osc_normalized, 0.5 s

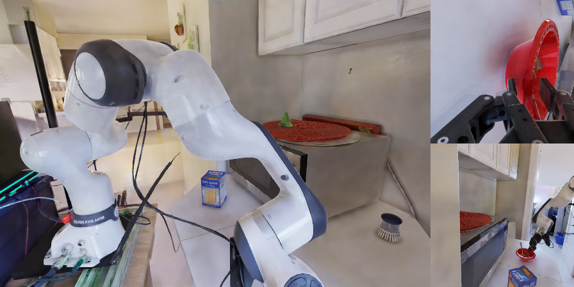R 486 -107 43, 12 84 -53, 11 52 85, 33. Camera 287 -615 537, 14 95 -27, 99 -15 -4

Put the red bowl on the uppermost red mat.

[0.003, 0.004, -0.008, 0.000, 0.003, -0.004, 0.29]
